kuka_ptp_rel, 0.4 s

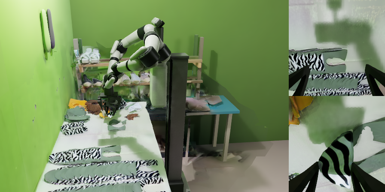R joints -62 27 -100 -95 -110 -49 -15, 351 -67 79, 9 2 -100, -91 41 -7, 50. L joints -54 73 -76 -140 -6 57 -57, 339 187 225, -3 0 -100, -100 -2 3, 89. Torso joints 680. Base. Camera 272 1614 818, -9 -94 -34, -100 9 0

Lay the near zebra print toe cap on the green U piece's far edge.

R: PTP_REL {A1 -0.05, A2 -8.30, A3 -2.43, A4 7.11, A5 -10.16, A6 -0.48, A7 11.15}
R: GRIP(44.7)
